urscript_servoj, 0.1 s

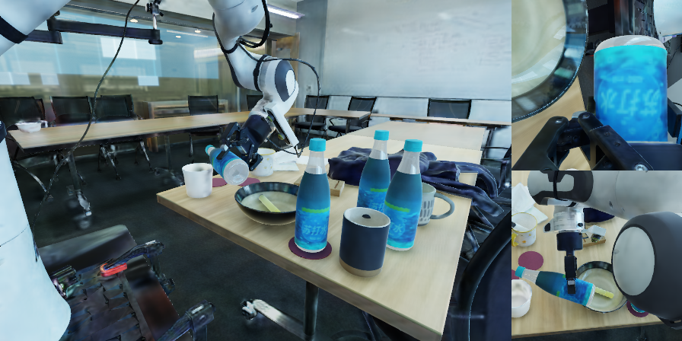R joints 8 49 15 -79 -2 73 -68, 448 180 127, -79 -18 -59, -61 8 79, 65. Camera 91 -380 325, 60 74 -30, 78 -62 0
servoj([0.1388, 0.8524, 0.2569, -1.3805, -0.0386, 1.2709, -1.1831])
rq_move(70)

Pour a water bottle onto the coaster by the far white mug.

servoj([0.1297, 0.8102, 0.2630, -1.4727, 0.0101, 1.2404, -1.1400])
rq_move(185)
